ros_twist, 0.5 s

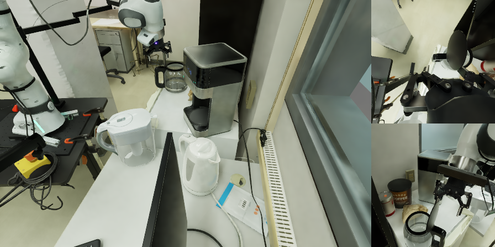R 534 292 226, -3 44 -90, 99 15 4, 88. Camera 669 -717 645, 1 75 -66, 100 -1 0

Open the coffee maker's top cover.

twist: {linear: {x: 0.011, y: -0.116, z: 0.088}, angular: {x: 0.11, y: -0.04, z: -0.09}}
gripper: {position: 0.086}
